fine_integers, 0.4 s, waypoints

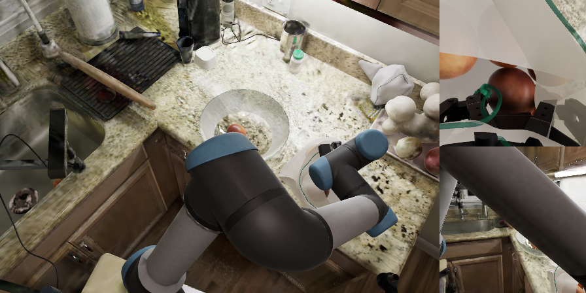R 616 -252 30, 22 12 -97, 86 44 25, 60. Camera 20 -93 1010, 48 18 -86, 36 -93 0
61617,-25235,2967,15634,25537,3354,6011

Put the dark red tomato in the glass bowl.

60216,-26030,11421,15645,25499,3358,5989
